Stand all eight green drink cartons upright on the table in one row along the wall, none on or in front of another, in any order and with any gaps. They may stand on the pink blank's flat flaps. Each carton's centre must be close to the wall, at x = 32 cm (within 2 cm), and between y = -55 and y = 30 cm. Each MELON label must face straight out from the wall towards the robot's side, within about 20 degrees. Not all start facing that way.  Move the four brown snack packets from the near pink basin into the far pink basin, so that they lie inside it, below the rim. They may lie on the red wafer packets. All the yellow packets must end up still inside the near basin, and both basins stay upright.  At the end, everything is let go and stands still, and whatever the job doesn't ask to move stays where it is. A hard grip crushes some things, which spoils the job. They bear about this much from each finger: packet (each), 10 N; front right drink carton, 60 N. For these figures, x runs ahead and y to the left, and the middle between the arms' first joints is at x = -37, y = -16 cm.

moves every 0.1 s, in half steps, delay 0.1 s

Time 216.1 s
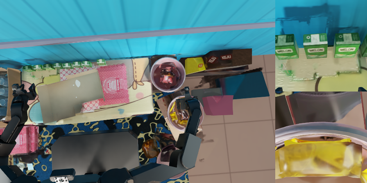C585 R573829263495599514598502521092e556749190 L330796292494557582600501506059e295767188

R557486436485478491500
R554484450489490491500
R547484459492494493500
R537486461492486495500
R543486459490490493500
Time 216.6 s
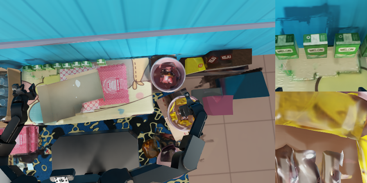C585 R578829253496600504593502536092e557746189 L330796292494557582600501506059e295767188

R538488473494496494500
R531492482498498494500
R521500487
R517506493
R512508495
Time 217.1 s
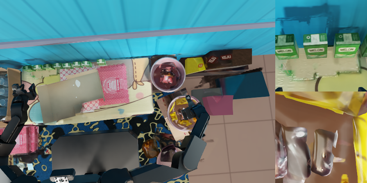C585 R583830249499600500591501540092e557746189 L330796292494557582600501506059e295767188

R510508497
R504512498
R498516500
R498514500
R502506500
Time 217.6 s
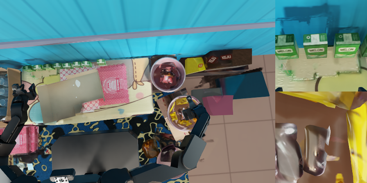C585 R585833249500600500592500540092e557747190 L330796292494557582600501506059e295767188

hold
hold
hold
hold
R498506500500500500460
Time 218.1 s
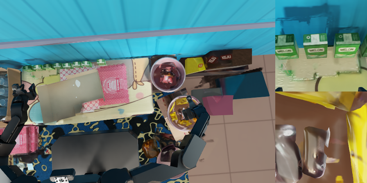C585 R585833249500600500592500539092e556748191 L330796292494557582600501506059e295767188

R498512502500500500460
R494522504498502500460
R491526507498504500479
R491526507500504500494
R496526506
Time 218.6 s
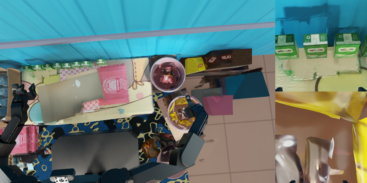C585 R583838250500600500592500538035e555750193 L330796292494557582600501506059e295767188

R500524502
R498520502
R498516502
R500514502
R500516502
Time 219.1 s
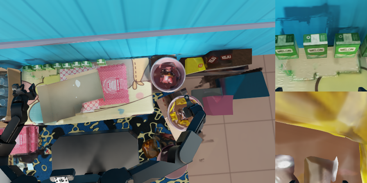C585 R583842250501600500593499538035e553753195 L330796292494557582600501506059e295767188

R500516502
R498516500
R496514500
R494512498
R494510498
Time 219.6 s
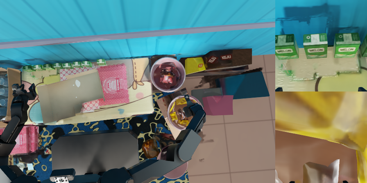C585 R584843251500600501593499537035e553754197 L330796292494557582600501506059e295767188

R494510498
R494510498
R494510498
R494510498
R494510496
R494510498498500500495
R494510498498500500495
R494510498498500500495
R494510498498500500495
R492510497498500500495
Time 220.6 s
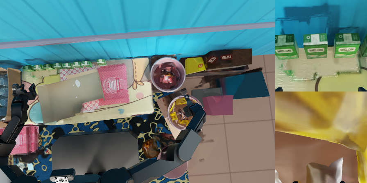C585 R584844251500600501593500537030e552754197 L330796292494557582600501506059e295767188

R494510498498500500495
R492508499500500502495
R492508497500500502495
R492510497498500502495
R492508499498498502495
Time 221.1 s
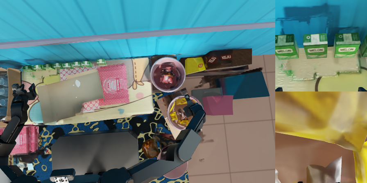C585 R584844251501600501593499537022e552754198 L330796292494557582600501506059e295767188

R492508497
R494508498
R494506500
R498498502500500500509
R504492504
R502468506
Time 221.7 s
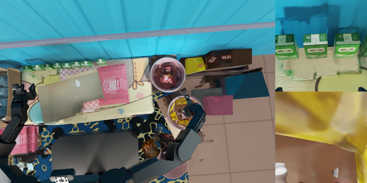C585 R584844251500600500593500537021e553753197 L330796292494557582600501506059e295767188

R502448506
R505406508
R524372498
R534396498506500494500
R524448502506498496500
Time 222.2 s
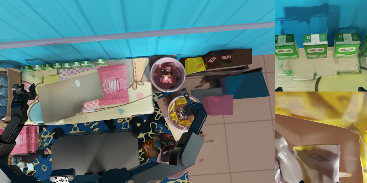C585 R583828252500600499593501537021e556748192 L330796292494557582600501506059e295767188

R510484501
R508490501
R506490502
R508490501
R508490501
R508490499
